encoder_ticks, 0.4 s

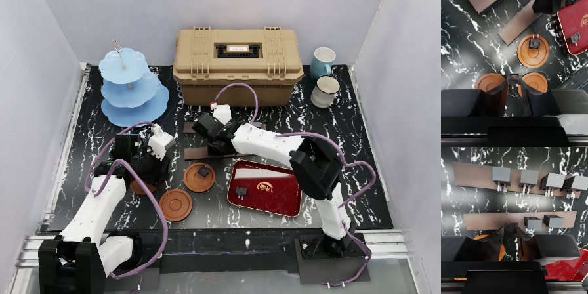R joints 52 120 91 -38 26 44, 335 23 53, 57 0 -82, 2 -100 2, 31. L joints -6 62 37 -31 27 24, 235 209 88, 44 -51 -74, -66 -74 12, 31. Camera -164 50 946, 49 -3 -87, -5 -100 0
2640,3409,3079,1616,2346,2551,31,1977,2758,2464,1695,2359,2321,31

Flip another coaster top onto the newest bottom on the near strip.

2634,3426,3067,1656,2341,2547,20,1970,2720,2427,1804,2404,2172,20
